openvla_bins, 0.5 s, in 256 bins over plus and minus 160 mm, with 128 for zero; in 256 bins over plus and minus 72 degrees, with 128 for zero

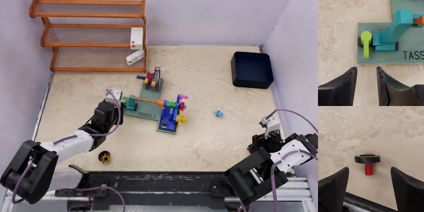R 404 163 931, -26 -18 95, 93 -32 19, 65. L -178 21 1006, 18 -49 85, 98 19 -10, 32. Camera 966, 1 -48 -88

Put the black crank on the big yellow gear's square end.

120 128 137 127 126 126 183 128 128 128 128 128 128 91
